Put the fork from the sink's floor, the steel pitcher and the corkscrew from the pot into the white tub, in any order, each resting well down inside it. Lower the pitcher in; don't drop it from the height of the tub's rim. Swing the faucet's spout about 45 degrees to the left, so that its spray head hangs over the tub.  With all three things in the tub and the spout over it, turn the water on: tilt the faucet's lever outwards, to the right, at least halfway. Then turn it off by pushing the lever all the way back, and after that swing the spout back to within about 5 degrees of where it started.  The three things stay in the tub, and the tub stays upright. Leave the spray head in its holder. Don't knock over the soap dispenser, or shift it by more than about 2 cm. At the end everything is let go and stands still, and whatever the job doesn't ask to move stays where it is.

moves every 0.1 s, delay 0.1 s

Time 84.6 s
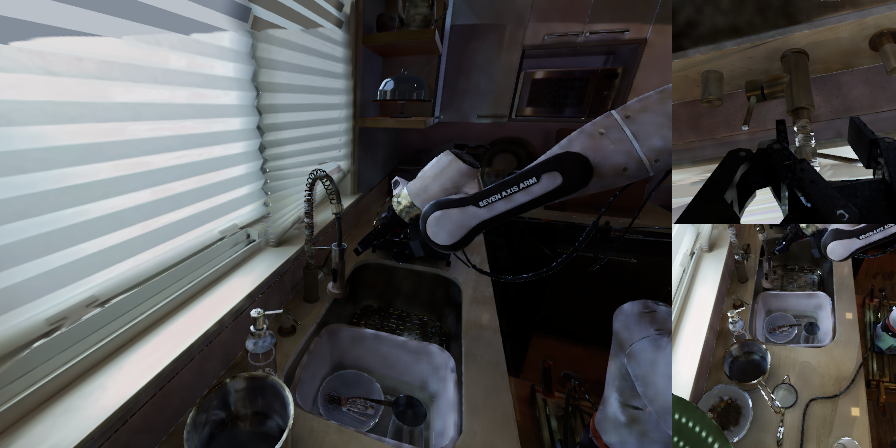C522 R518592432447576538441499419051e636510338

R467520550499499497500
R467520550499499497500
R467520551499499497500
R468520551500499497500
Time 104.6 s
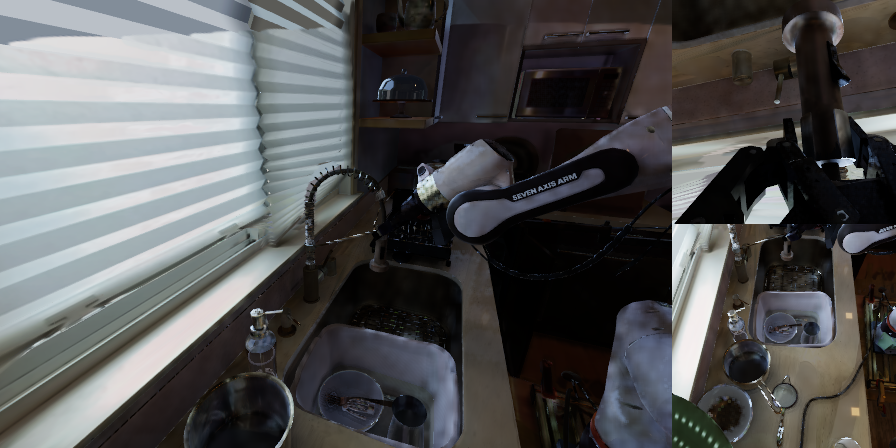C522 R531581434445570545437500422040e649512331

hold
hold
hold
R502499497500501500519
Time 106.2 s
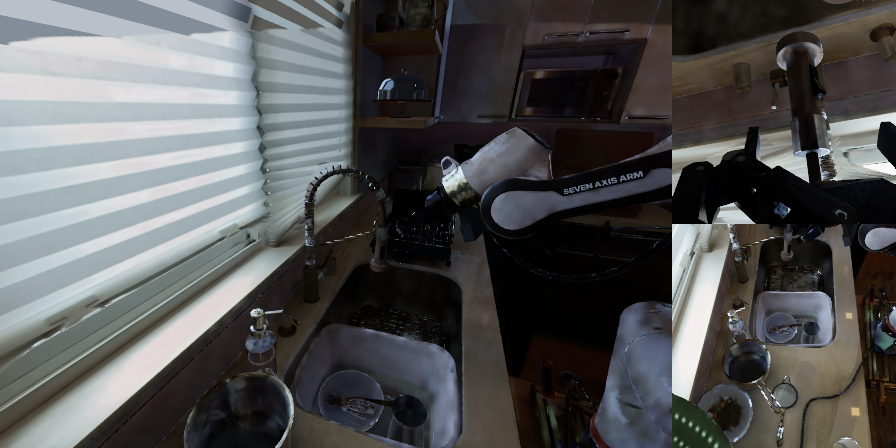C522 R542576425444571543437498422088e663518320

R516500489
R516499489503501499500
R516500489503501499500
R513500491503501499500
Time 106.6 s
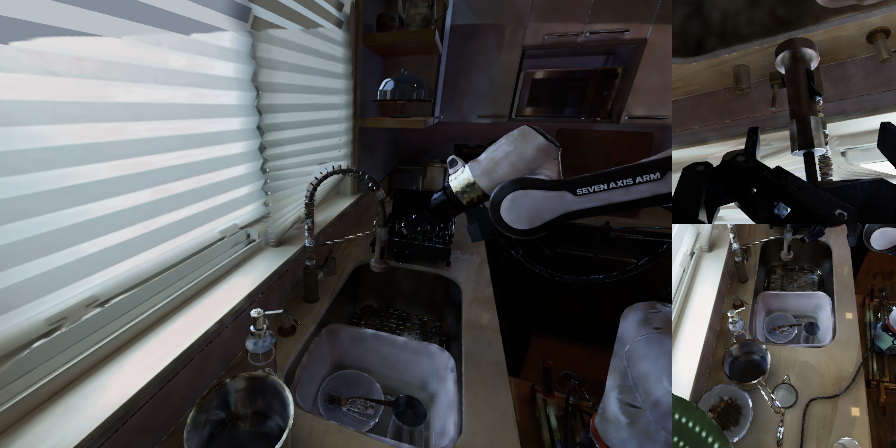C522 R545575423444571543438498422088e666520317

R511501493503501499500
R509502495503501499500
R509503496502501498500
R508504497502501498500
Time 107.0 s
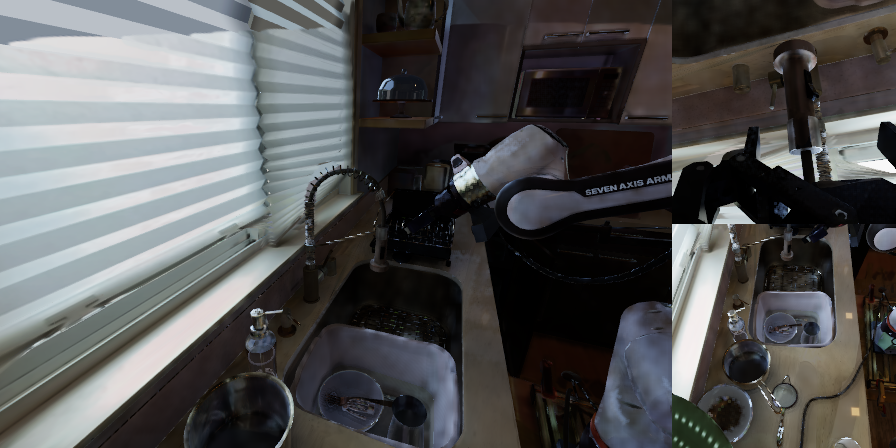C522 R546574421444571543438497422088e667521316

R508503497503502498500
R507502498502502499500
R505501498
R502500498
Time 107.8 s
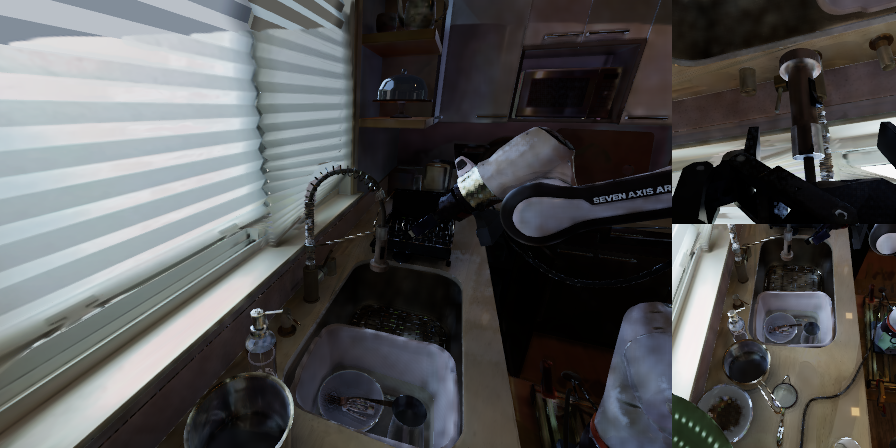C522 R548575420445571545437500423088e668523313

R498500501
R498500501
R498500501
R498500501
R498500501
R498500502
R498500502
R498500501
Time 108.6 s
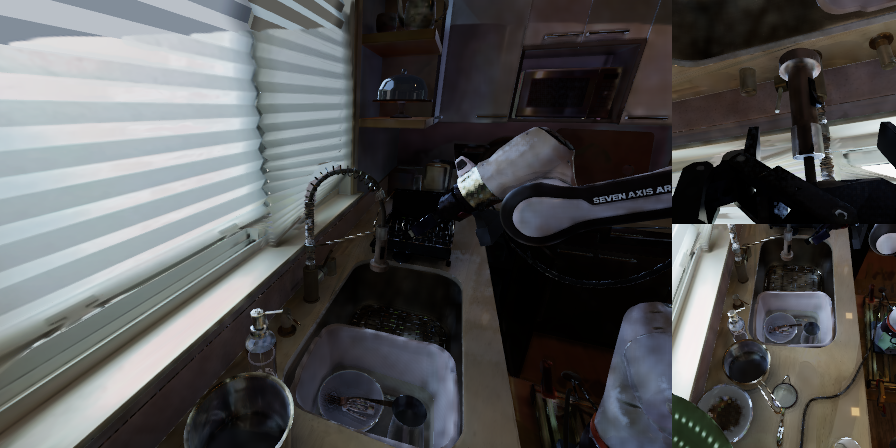C522 R548575420445571545436500423088e668523313

hold
hold
hold
hold
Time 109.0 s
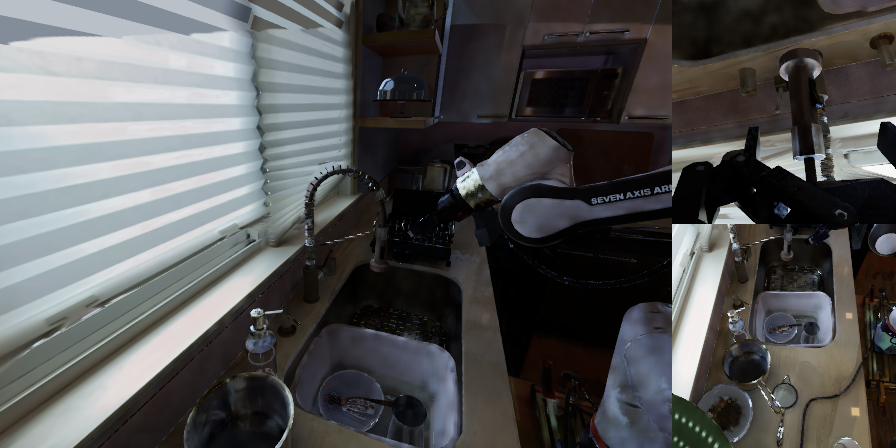C522 R548576421445571545436500423088e668522313

done
